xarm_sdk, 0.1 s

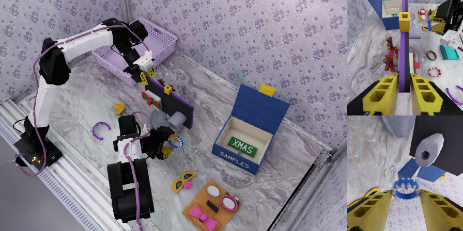R 318 -118 113, 80 -36 -47, 55 15 82, 51. L 431 113 175, 1 -70 -71, -100 -3 2, 18. Camera -68 -481 1057, 42 38 -82, 67 -74 -1
right.set_servo_cartesian([318.1, -118.4, 113.0, 119.9, 18.5, 76.1])
right.set_gripper_position(470)
left.set_servo_cartesian([431.1, 112.8, 175.0, 178.1, -44.7, -86.8])
left.set_gripper_position(166)

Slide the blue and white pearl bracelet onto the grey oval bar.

right.set_servo_cartesian([324.0, -64.2, 117.0, 104.6, 4.5, 74.2])
right.set_gripper_position(101)
left.set_servo_cartesian([431.4, 112.8, 174.9, 178.1, -44.8, -86.8])
left.set_gripper_position(163)
